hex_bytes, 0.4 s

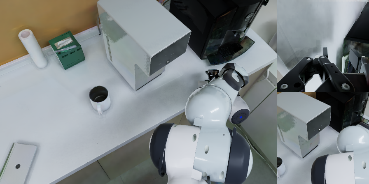R 325 980 607, -10 56 82, -6 -83 55, 41. Camera 1019, 0 88 47, 100 0 0

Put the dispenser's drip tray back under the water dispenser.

A297AB73E7FB8BC77D804
